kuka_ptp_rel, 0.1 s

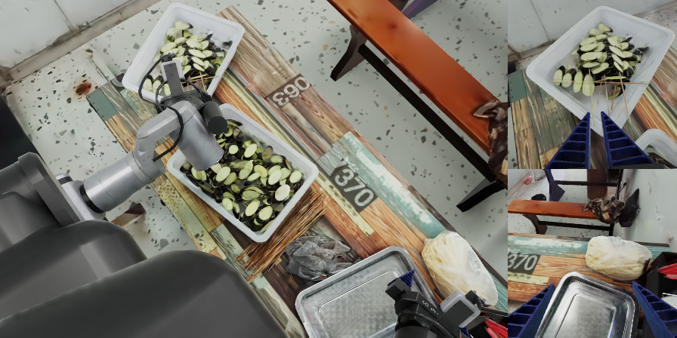R joints 2 -8 1 -121 -14 56 -95, 438 -220 169, 81 13 -57, 14 -99 -2, 103. L joints 1 21 0 -115 -26 90 19, 316 480 149, 29 71 -64, 92 -38 0, 17. Camera 148 -2 930, 22 26 -94, 77 -63 0

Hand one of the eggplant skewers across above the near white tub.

L: PTP_REL {A1 0.06, A2 -0.02, A3 0.34, A4 0.13, A5 0.01, A6 -0.04, A7 -0.20}
L: GRIP(16.2)
